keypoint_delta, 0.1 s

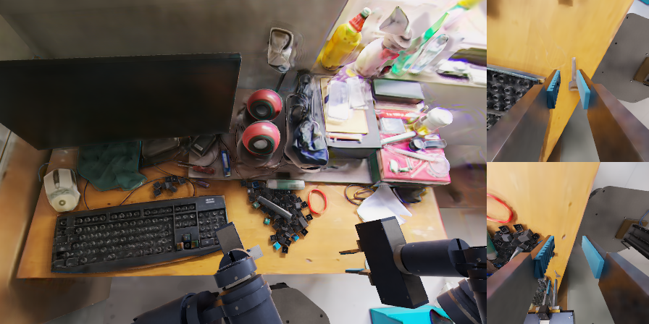R 334 634 -15, -19 98 -4, 21 0 -98, 36. L 78 706 -8, 13 99 5, 41 -1 -91, 22. Camera 735, 11 93 34, 99 -12 0

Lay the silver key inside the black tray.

R500500500499500504501500496 L501515488500500505503500496
